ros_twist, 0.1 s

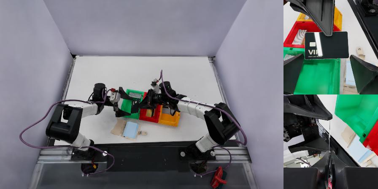R 241 23 153, 17 88 -45, 0 -46 -89, 0. L 244 79 139, -9 -99 -9, -99 9 -5, 90. Camera -169 17 957, 52 -1 -86, 0 -100 1

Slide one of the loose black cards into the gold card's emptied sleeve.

right_twist: {linear: {x: 0.000, y: 0.000, z: 0.000}, angular: {x: 0.00, y: 0.00, z: 0.00}}
right_gripper: {position: 0.000}
left_twist: {linear: {x: -0.001, y: -0.019, z: 0.007}, angular: {x: 0.03, y: 0.01, z: -0.03}}
left_gripper: {position: 0.089}
